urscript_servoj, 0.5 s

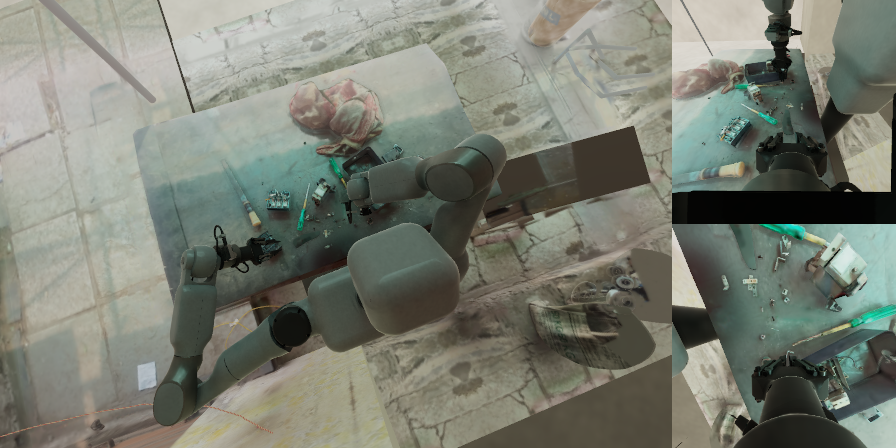R joints 89 84 -126 129 117 -34 -14, 279 -132 12, -2 -10 -99, 97 -24 0, 9. L joints 145 -13 -112 -126 -42 14 72, 249 219 91, 0 -70 -71, -100 0 0, 30. Camera 73 56 1145, 17 -5 -98, -36 -93 -1
servoj([1.5558, 1.4638, -2.1909, 2.2564, 2.0380, -0.5904, -0.2431]) # right
rq_move(229) # right
servoj([2.5340, -0.2238, -1.9607, -2.2015, -0.7291, 0.2529, 1.2506]) # left
rq_move(170) # left

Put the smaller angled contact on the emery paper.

servoj([1.5578, 1.4581, -2.1912, 2.2595, 2.0357, -0.5870, -0.2476]) # right
rq_move(254) # right
rq_move(169) # left
